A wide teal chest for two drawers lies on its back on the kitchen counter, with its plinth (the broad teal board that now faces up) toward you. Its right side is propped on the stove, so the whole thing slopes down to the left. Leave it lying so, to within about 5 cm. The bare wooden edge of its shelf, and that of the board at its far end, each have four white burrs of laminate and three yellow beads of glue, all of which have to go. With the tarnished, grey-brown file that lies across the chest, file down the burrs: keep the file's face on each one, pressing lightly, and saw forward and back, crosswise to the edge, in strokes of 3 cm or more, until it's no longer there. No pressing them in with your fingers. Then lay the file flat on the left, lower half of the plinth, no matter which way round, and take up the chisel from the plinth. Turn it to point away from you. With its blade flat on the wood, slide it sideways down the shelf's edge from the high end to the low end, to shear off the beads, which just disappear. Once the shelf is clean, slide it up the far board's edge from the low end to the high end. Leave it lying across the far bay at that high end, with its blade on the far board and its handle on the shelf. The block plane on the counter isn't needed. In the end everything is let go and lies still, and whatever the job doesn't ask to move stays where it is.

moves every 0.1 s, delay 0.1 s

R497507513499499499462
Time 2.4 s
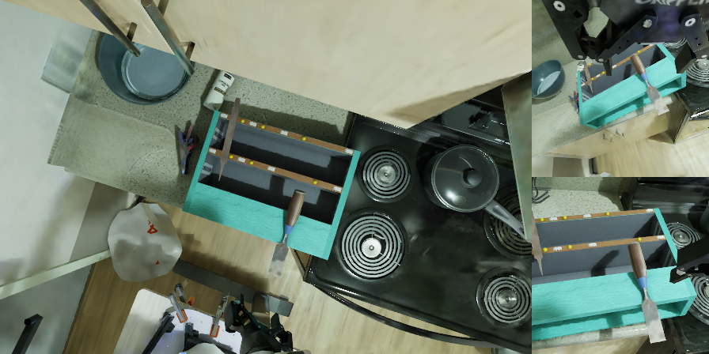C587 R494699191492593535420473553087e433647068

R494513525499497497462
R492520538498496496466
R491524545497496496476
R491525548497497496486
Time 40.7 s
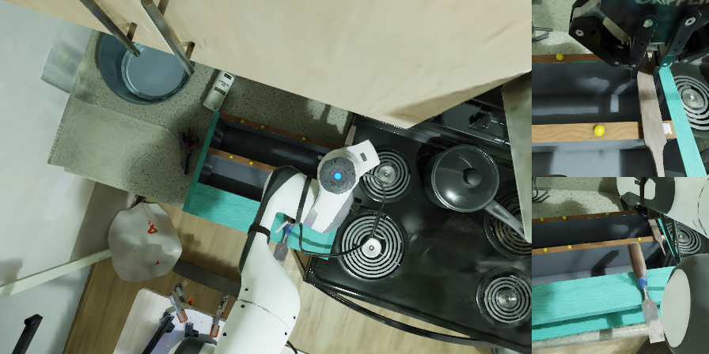C587 R554755274524596517407517532022e478662163

R485502460499498504490
R481502447499498504490
R482502451499498504490
R484502459499498504490
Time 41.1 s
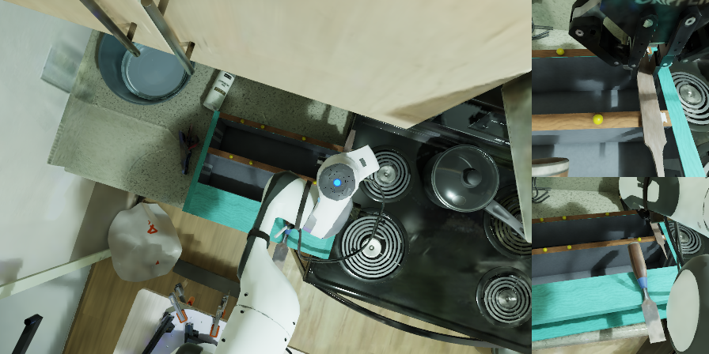C587 R553755267523596517407517532022e477659161

R488502469499498503490
R496503492499497503490
R502503511500497502490
R503503514500497502490
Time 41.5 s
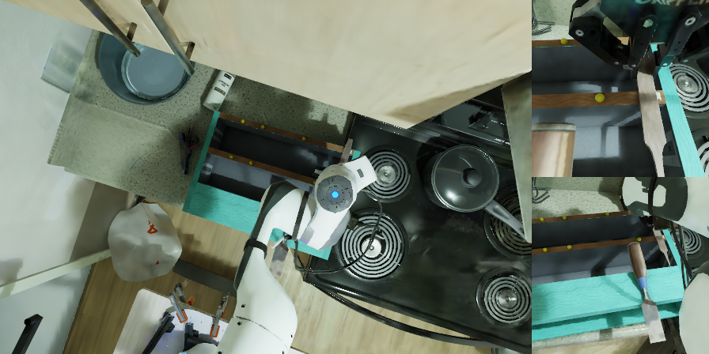C587 R551755264522596516407516532021e476657159

R507503527500498502490
R510504536499498503490
R508504531499498503490
R506505522499498503490
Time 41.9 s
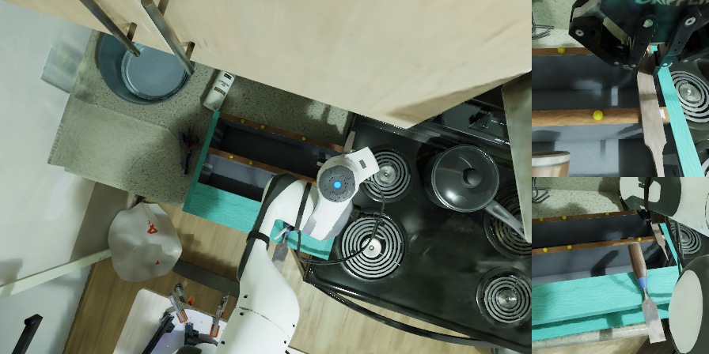C587 R554755271523596517407517532021e477661162

R503505512499498503490
R496505491499499503490
R490505473499499504490
R489505470499499504490
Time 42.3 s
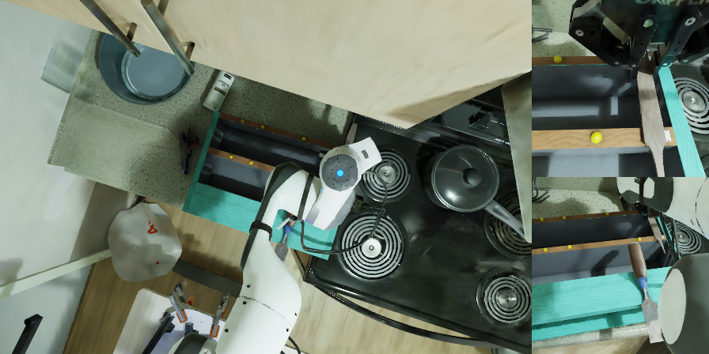C587 R555755274523596517407517532021e478663164

R485506457499499504490
R482506446499499503490
R483506450499498503490
R485506457498498503490
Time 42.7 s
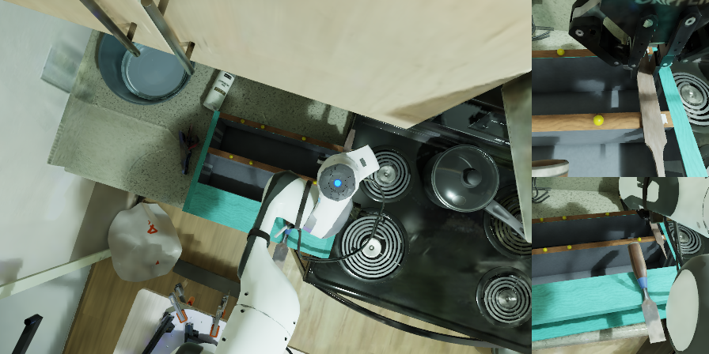C587 R553755268523596518407516532022e477660161

R489507466498498503490
R496507489498498503490
R502507508498498502490
R503507511498498502490
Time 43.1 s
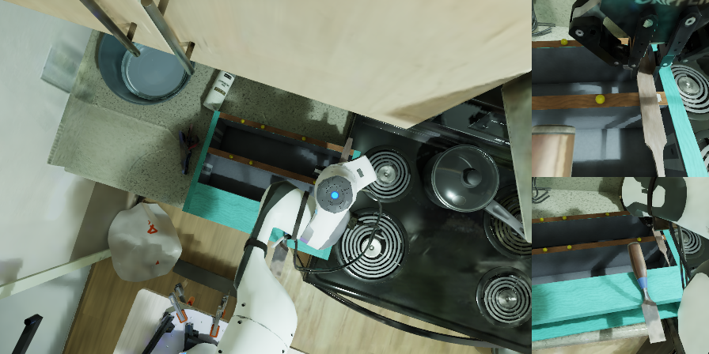C587 R551755264522596517407516532022e476657159

R508507524498498502490
R511508533498498503490
R510508529499498503490
R505498521499498503490
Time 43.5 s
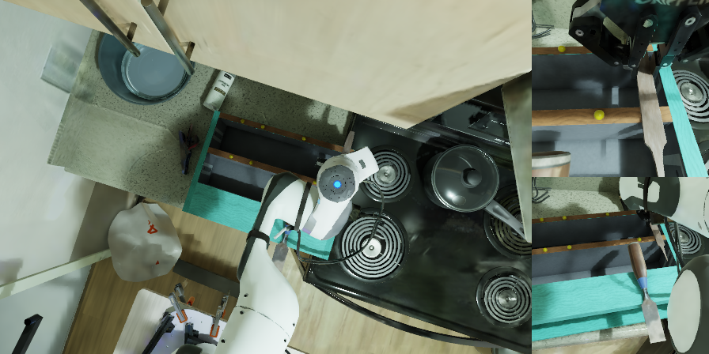C587 R554755271523596517407516532022e477661162

R499489511499498503490
R489473503499499503490
R481458499499499503490
R481464497499499503490
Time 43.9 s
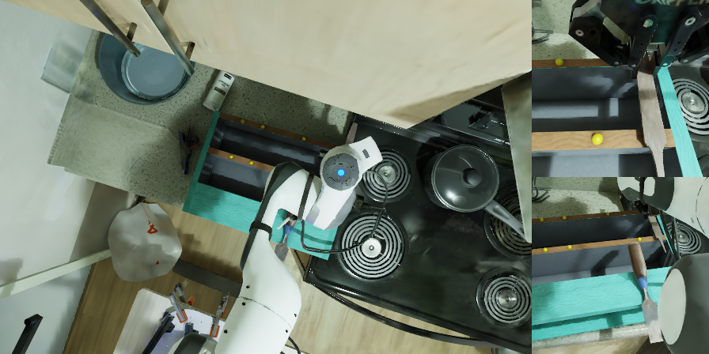C587 R554751275523596517407517531022e478664165

R483473494499499503490
R488486491499500503490
R492495490498500504490
R493499490498500504490
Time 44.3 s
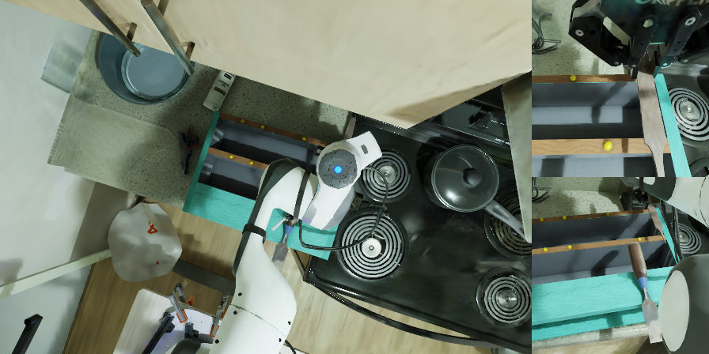C587 R552745276523596518406517531022e477662163

R493499490498500503490
R494498493499500503490
R495497494
R496497495
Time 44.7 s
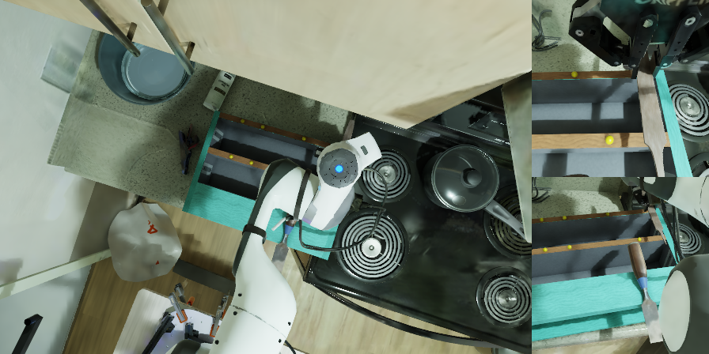C587 R551745275521596516406516531022e476661163

R497498497
R497500498
R498501500
hold
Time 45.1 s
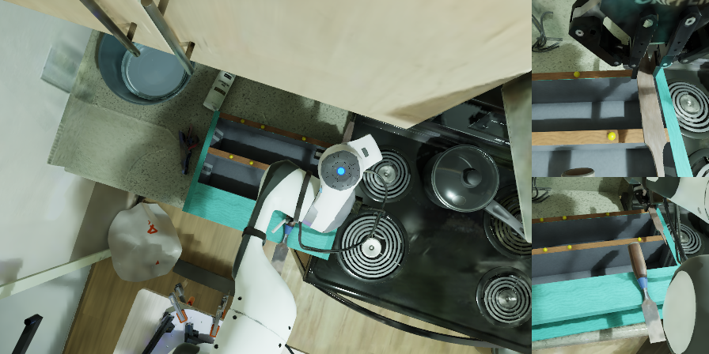C587 R550744274520597516406514531021e476660162

hold
hold
hold
hold
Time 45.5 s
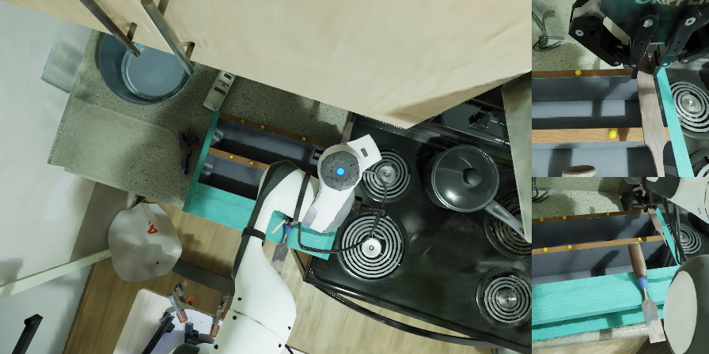C587 R550744273520597516406514530021e476660162

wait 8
R490492502501504499490
R478483503502508499490
R465480500502512499490
R455479495502516499490
R452483488501517498490
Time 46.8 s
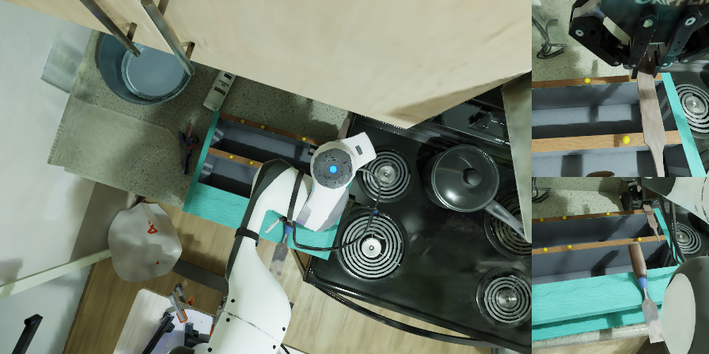C587 R542740277520596518408512537021e473658161

R453491480500518498490
R454498474500519497490
R456503471501520497490
R470503475501515497490
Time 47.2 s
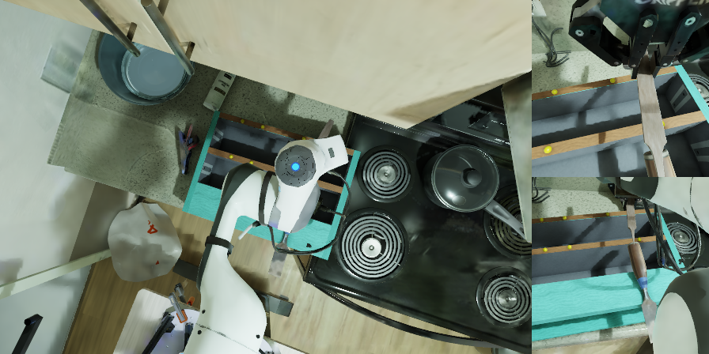C587 R527738274523596515415512552021e466652157

R470503476501515497490
R468503476502516497490
R463503475502517497490
R470502480502513497490
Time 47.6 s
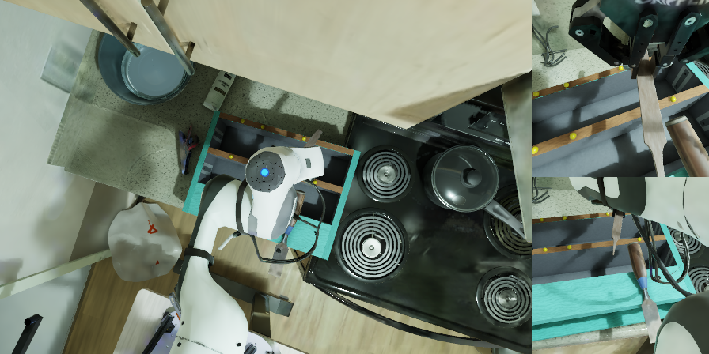C587 R517740270525596512423512563021e461648153

R468502479502514497490
R468502479502515497490
R463503477503517497490
R472502481502513497490
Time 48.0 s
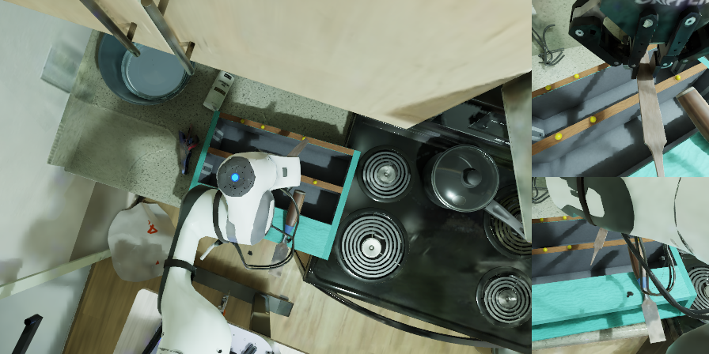C587 R506741266527596510431511572021e457645149

R471502479502515497490
R470502478503517497490
R468503476503518497490
R463504473502521497490
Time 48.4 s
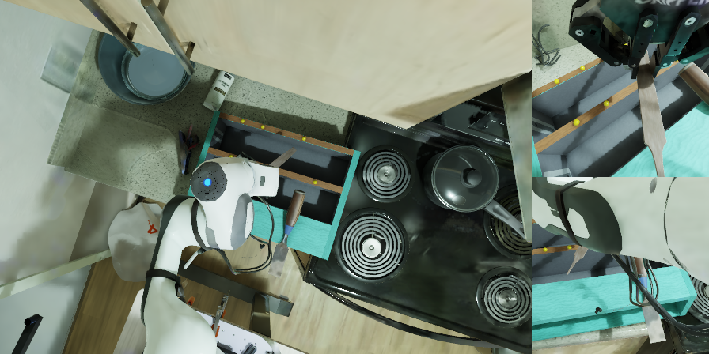C587 R496742263528595509442510581021e454643145

R461504470502523497490
R472502473502519497490
R475503471502521497490
R478504469502523497490
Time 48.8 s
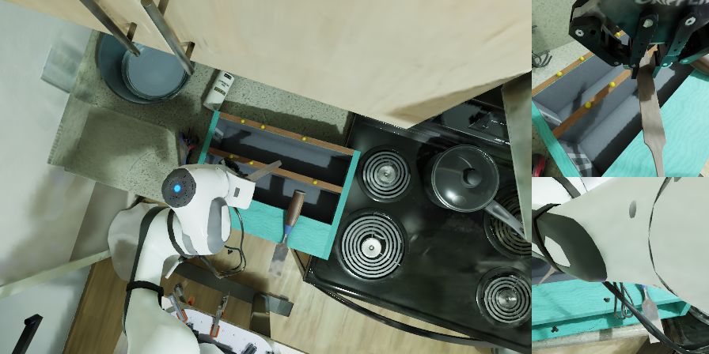C587 R484744258530595507457507590021e451641142

R480506466502527496490
R480507465502528496490
R482508465503528496490
R483507465503528496490
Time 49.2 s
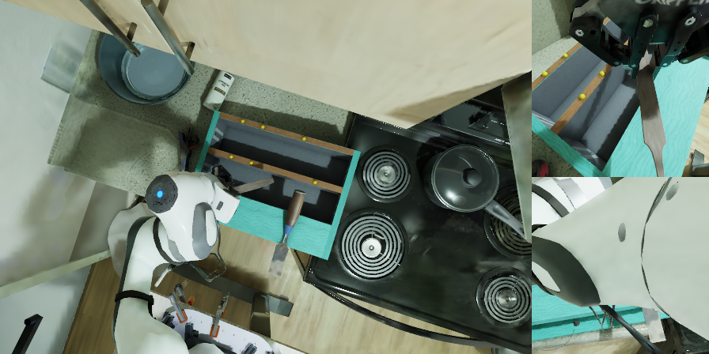C587 R477748251532595501481505598021e450640139

R485507465503528496490
R485506465503529496490
R490512470503526496490
R495515475502523496490
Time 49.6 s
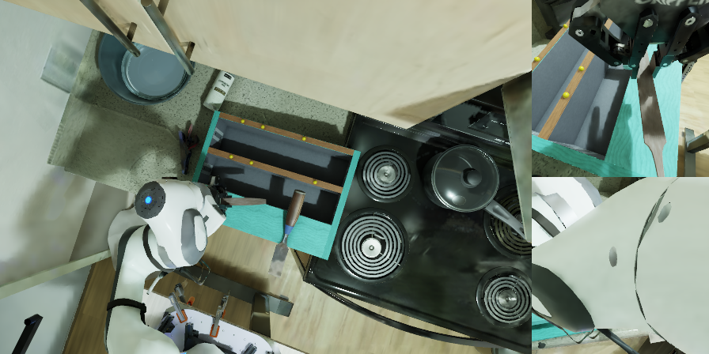C587 R471751243532595496507502600021e449639137

R499517480502519496490
R502512486501514496490
R503511491501510497490
R504511496501508497490
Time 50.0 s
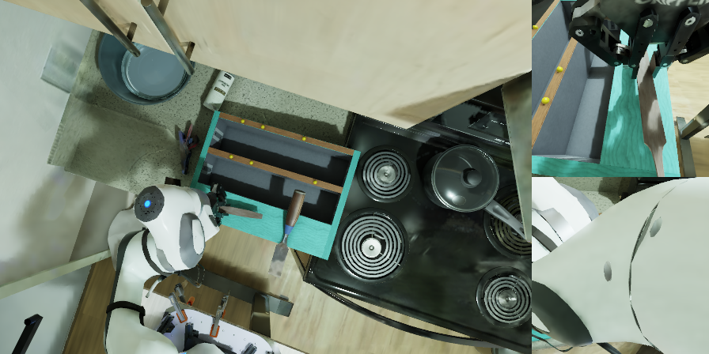C587 R470756239532595492522501598021e449639137

R504512498501507497490
R505513499501506497490
R505514500501506497490
R505514501501506497490
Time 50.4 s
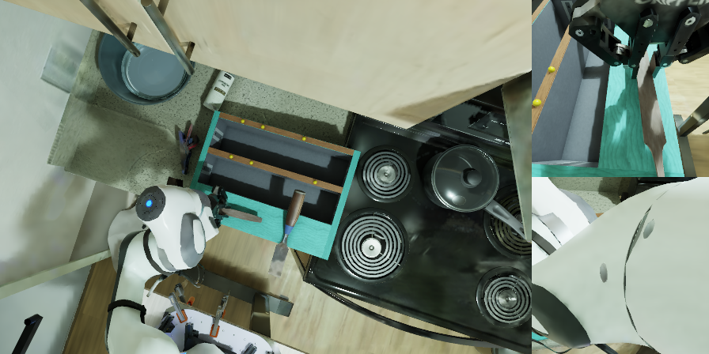C587 R470758238532594490526501597021e448640138

R506513501502505497490
R506510502502504497490
R506507502502503497490
R507504501501503497490
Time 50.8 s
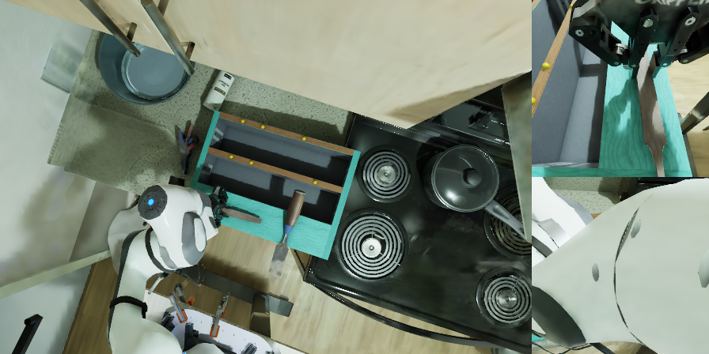C587 R470761238532594490528501596021e448640139

R507503501501502497490
R507503501501502497490
R506503501501502497490
R505503501
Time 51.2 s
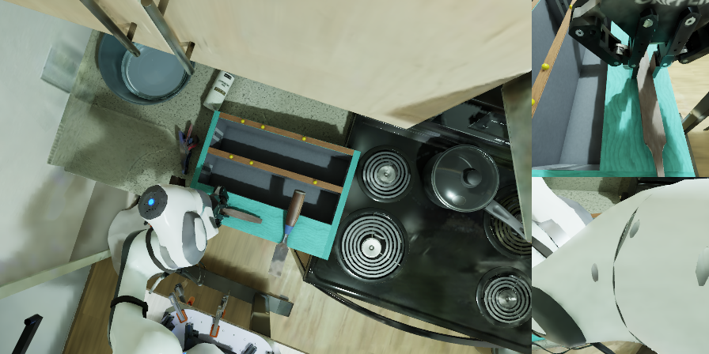C587 R471761238533594490529500596021e448640140

R503502501
hold
hold
hold
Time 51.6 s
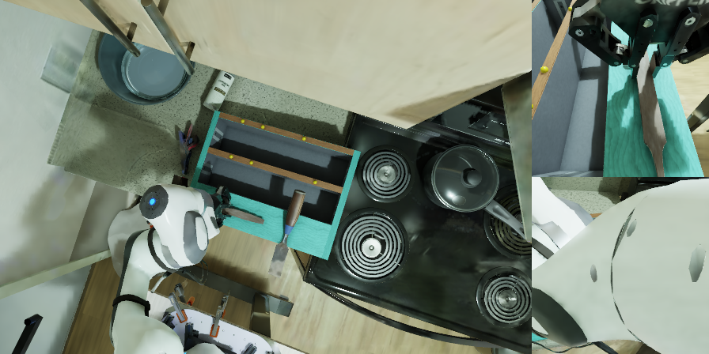C587 R472762238534594490531499595021e448640140

hold
hold
hold
hold
R500499500500500501522
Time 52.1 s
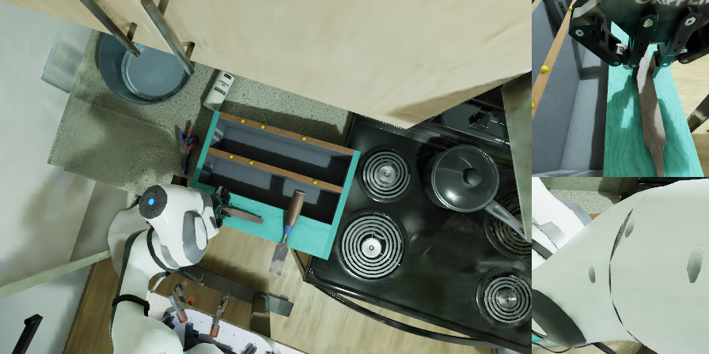C587 R472762238534594490530499595021e448640140

R500499500500500501522
R499499500500500501522
R499499500500500501514
hold
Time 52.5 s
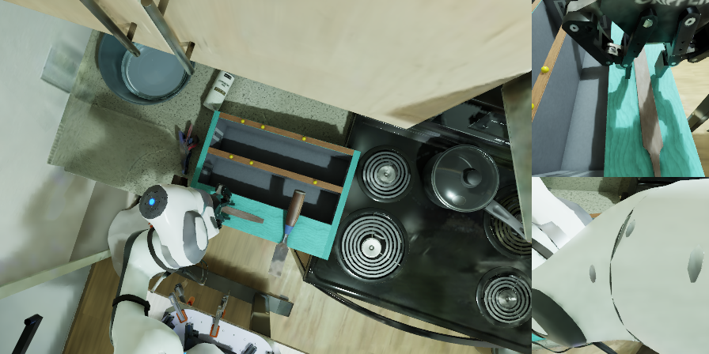C587 R472762238534594490531499595044e448640140

hold
hold
hold
hold
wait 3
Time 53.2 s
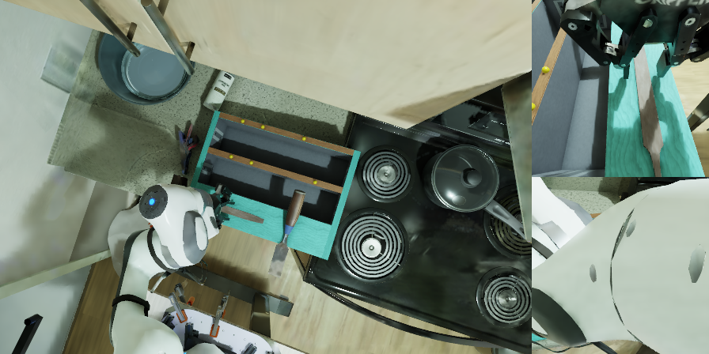C587 R472761238533594490531499595043e448640140

R498488500
R497477500
R501467500500505500500
R506461498501510501500
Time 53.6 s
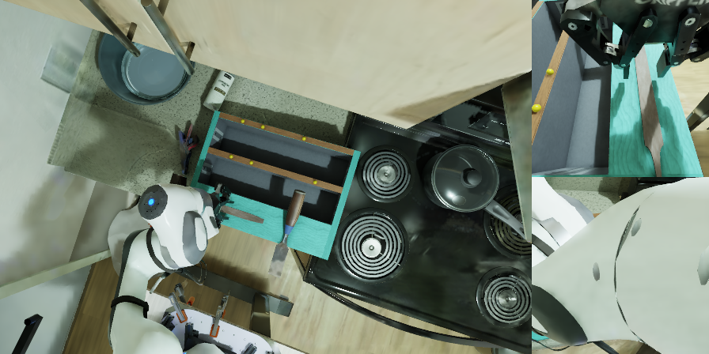C587 R472758239533594491531498595043e449640139

R513466497502517501522
R520474497503523502522
R525482496503527502518
R527487497504528502509
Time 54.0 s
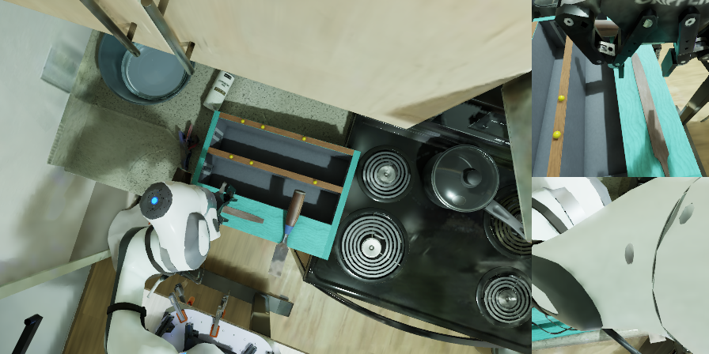C587 R476748239528596490547495588065e450639135

R526488498504528501500
R525488498504529501500
R524487498504529501500
R524487498505529501500
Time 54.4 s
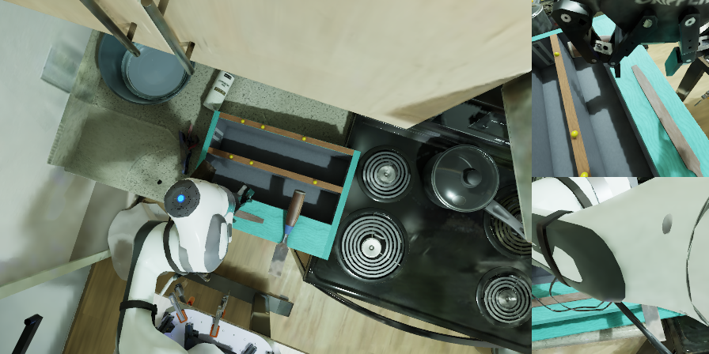C587 R484744240522597490568492573065e452639135

R525488498505529501500
R525489498505529501500
R525490497505529500500
R525491497504529500500
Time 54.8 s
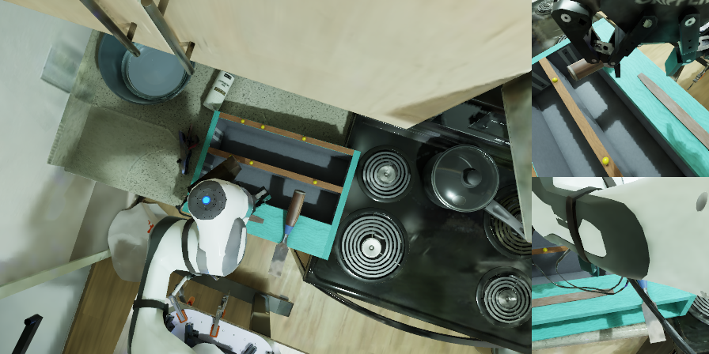C587 R492741240518598492585489551065e453638134

R524493497504529500500
R524495498504530500500
R525497498504530499500
R526499499504530499500
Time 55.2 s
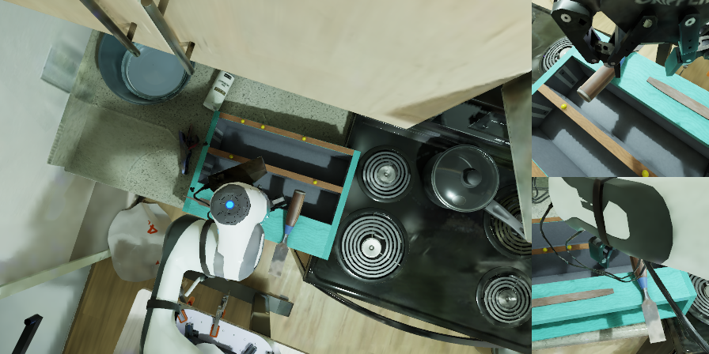C587 R500738240515599493596487526065e455638134

R527500501504529499500
R527501502505529499500
R527502504504528499500
R524503506504526498500
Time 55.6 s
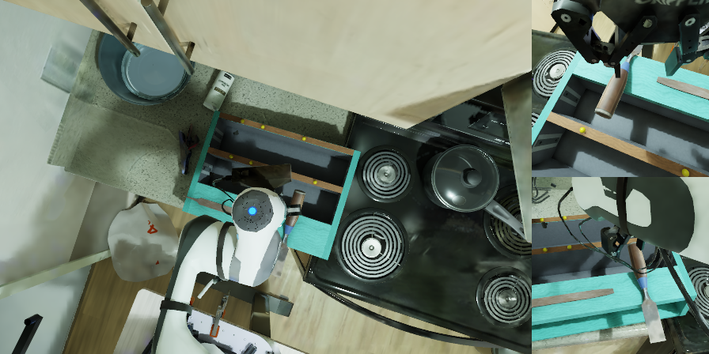C587 R507737238512599494599488501065e455639135

R521503509504523496500e463510531
R517501511503519495500e462510530
R518497511503518494500e462510529
R518494511502516493500
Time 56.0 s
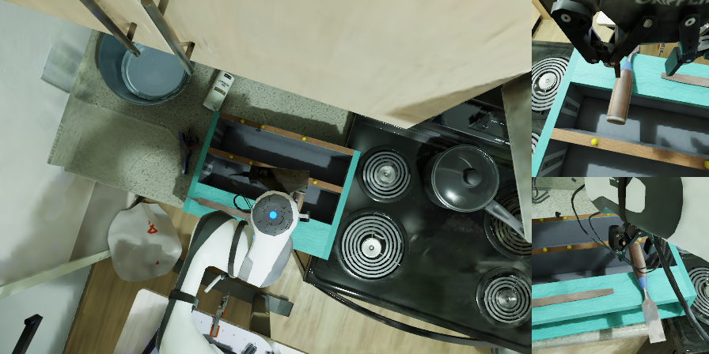C587 R510739238508600495598491485065e451640138

R518494510502514492500
R517496508501513493500
R516497506501513494500
R514497505501511494500e472513523
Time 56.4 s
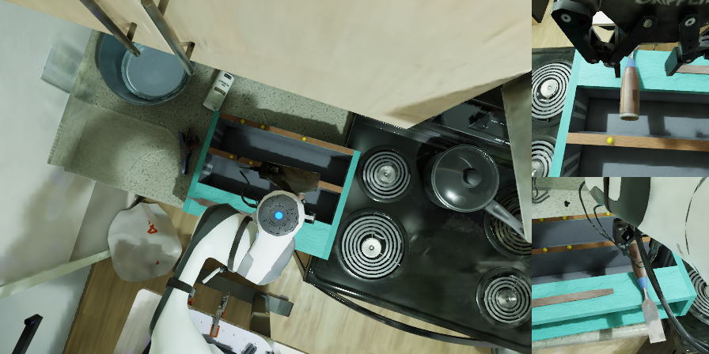C587 R514738239510599497596490474065e445642143

R510497505500508495500e476511519
R507497505499505495500
R505497505499503495500
R504497504499502496500
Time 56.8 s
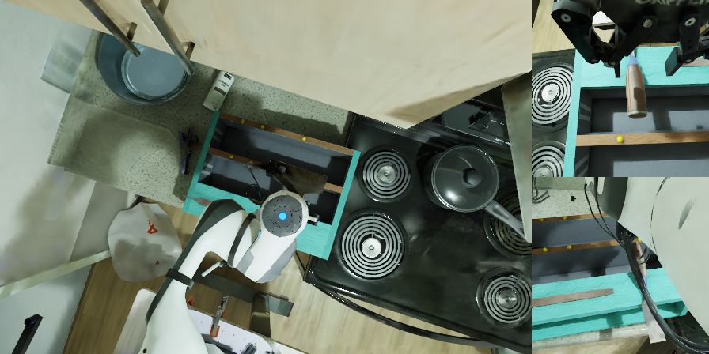C587 R516738240512599497594488468065e441643146

R503497503499502497500
R502497503499501497500
R501498501
hold
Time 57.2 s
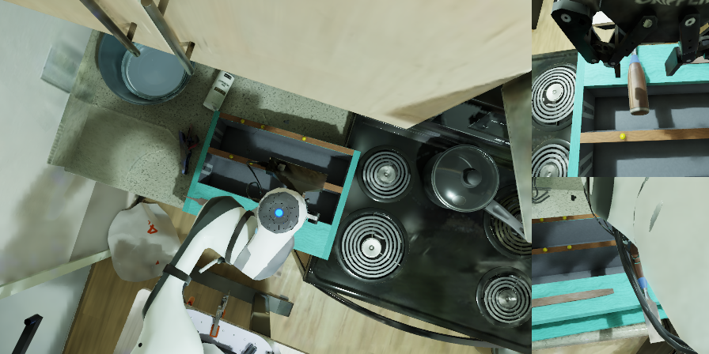C587 R517738241514599497594485468065e439644147

hold
hold
hold
hold
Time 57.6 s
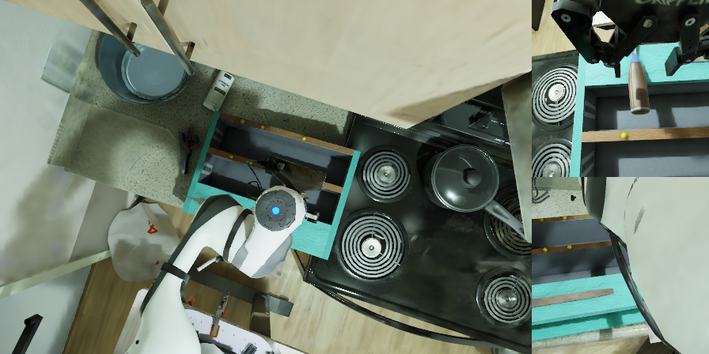C587 R517738241515599496593484467065e438645148

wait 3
R501511498503499500500
R503523497506499499500
R504531496507498498500e490503502
R503535496507498499500e486506507
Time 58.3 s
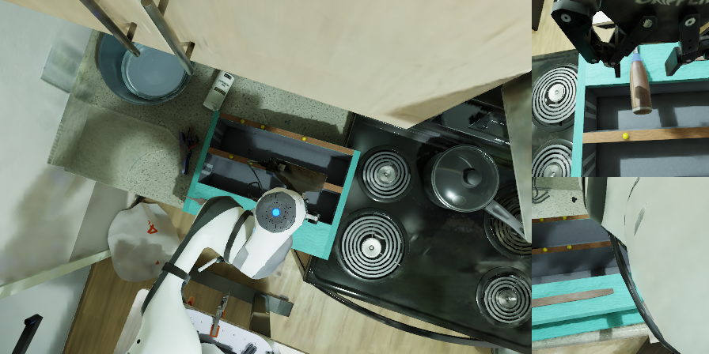C587 R518741240516599498593484466065e437645148

R504533498505498499500
R508531499503497498500
R510527500502497497500
R510525501502497498500e481518523
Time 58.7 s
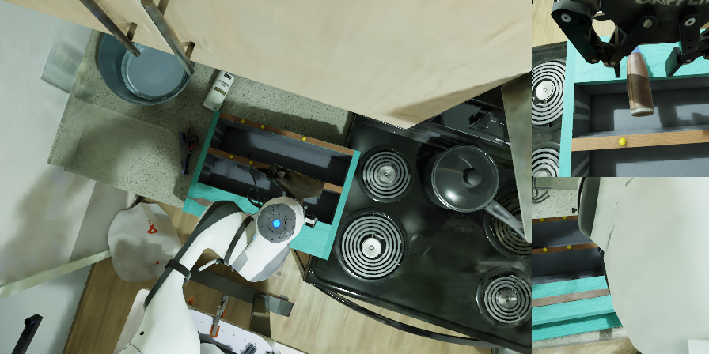C587 R517749239515599501593486466065e434646150

R509519502502497498484e483516520
R510513502501497497484
R511508501500498496488
R510504501501498497500
